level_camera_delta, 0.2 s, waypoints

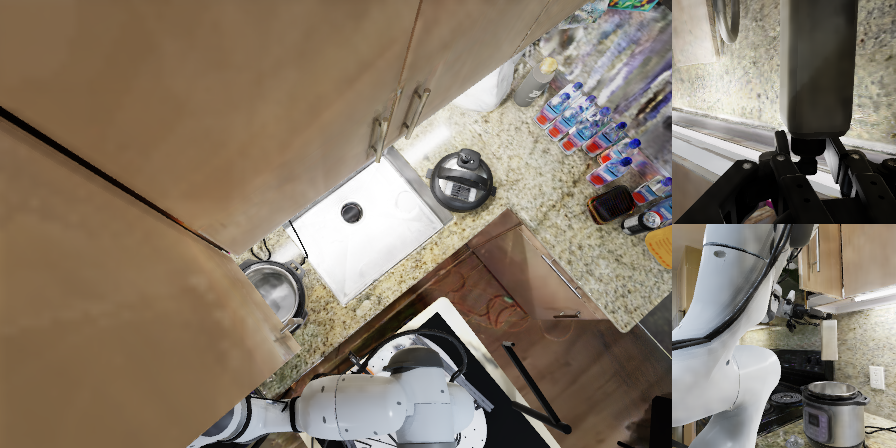R -265 1028 80, 18 25 95, -98 4 18, 28. Camera 1690, 0 98 22, 100 0 0

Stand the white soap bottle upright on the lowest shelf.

R497443445502476504472
